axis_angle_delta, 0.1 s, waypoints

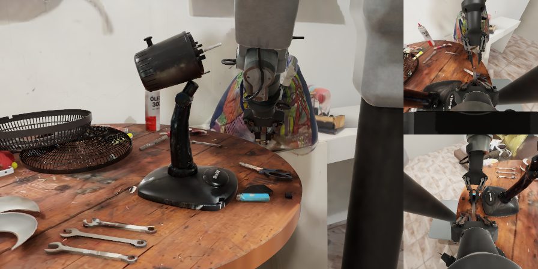R 271 -58 133, -6 48 -88, 100 10 -2, 25. L 272 7 112, 2 -64 -77, -100 -3 0, 14. Camera 205 997 411, 21 -94 -28, -97 -22 1

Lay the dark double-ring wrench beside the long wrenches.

right position: 6.6 -6.8 0.8; rotation: -0.37 -0.16 0.92 16.0; gripper: 2.6
left position: 0.7 7.3 0.5; rotation: -0.13 -0.03 0.99 13.0; gripper: 0.0
